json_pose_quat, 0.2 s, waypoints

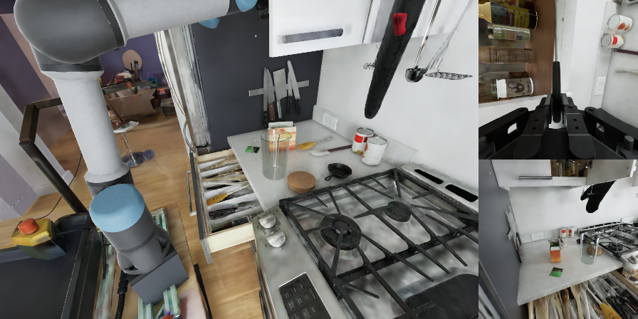R 711 50 613, 82 -32 -47, -46 12 -88, 11. Camera 40 -488 553, 50 67 -55, 76 -65 -9
{"arm": {"position": [0.711, 0.050, 0.613], "rotation": [0.278, -0.502, 0.694, -0.434], "gripper": 0.011}}

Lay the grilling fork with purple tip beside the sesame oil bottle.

{"arm": {"position": [0.726, 0.044, 0.610], "gripper": 0.000}}
